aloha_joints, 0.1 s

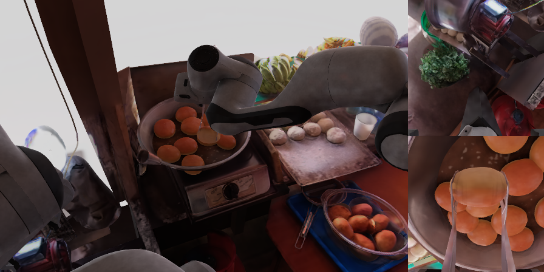R joints 48 21 -10 -97 -31 131 -60, 588 91 338, 50 -17 -85, 33 95 0, 48. L joints 32 -59 15 -153 13 95 35, 154 512 408, 0 -1 -100, 75 -66 0, 78. Camera -242 279 983, 72 -15 -67, -20 -98 0
[0.556, -1.031, 0.263, -2.676, 0.224, 1.653, 0.605, 1.00, 0.836, 0.361, -0.181, -1.691, -0.537, 2.283, -1.041, 0.62]

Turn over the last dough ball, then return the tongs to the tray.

[0.556, -1.031, 0.263, -2.676, 0.224, 1.653, 0.605, 1.00, 0.946, 0.267, -0.251, -1.865, -0.896, 2.391, -0.781, 0.60]
